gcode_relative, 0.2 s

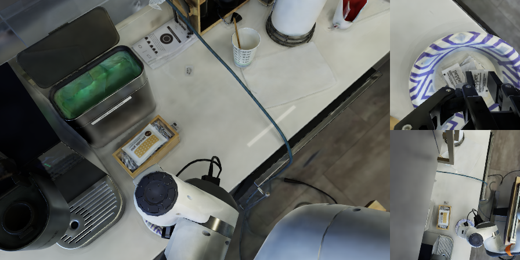R 431 220 46, 0 -1 -100, -70 72 -1, 24. Camera 335 209 837, 30 -20 -93, -59 -80 -2

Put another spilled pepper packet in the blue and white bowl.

G91 G1 X-0.1 Y0.4 Z0.4 A0.0 B0.0 C0.0 S0.3
